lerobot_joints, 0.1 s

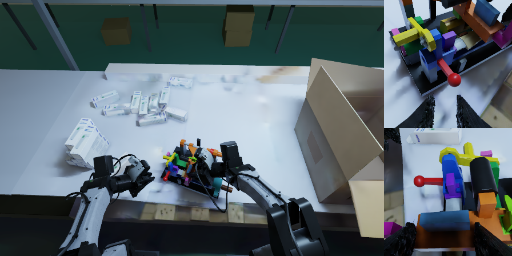R joints 19 89 50 -8 -49 -27, 310 8 140, 19 85 -50, 93 -31 -18, 52. L joints 17 68 41 -37 51 53, 272 175 148, 48 -67 -57, -78 -62 7, 22. Camera -53 -8 872, 62 3 -78, 4 -100 -1
{"right_j1.pos": 18.6, "right_j2.pos": 89.5, "right_j3.pos": 49.7, "right_j4.pos": -8.1, "right_j5.pos": -48.5, "right_j6.pos": -27.4, "right_grip.pos": 55, "left_j1.pos": 16.8, "left_j2.pos": 68.0, "left_j3.pos": 40.8, "left_j4.pos": -36.6, "left_j5.pos": 50.9, "left_j6.pos": 53.0, "left_grip.pos": 23}

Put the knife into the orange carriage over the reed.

{"right_j1.pos": 15.5, "right_j2.pos": 84.2, "right_j3.pos": 52.9, "right_j4.pos": -17.9, "right_j5.pos": -51.3, "right_j6.pos": -30.5, "right_grip.pos": 57, "left_j1.pos": 16.8, "left_j2.pos": 68.0, "left_j3.pos": 40.8, "left_j4.pos": -36.6, "left_j5.pos": 50.9, "left_j6.pos": 53.0, "left_grip.pos": 23}
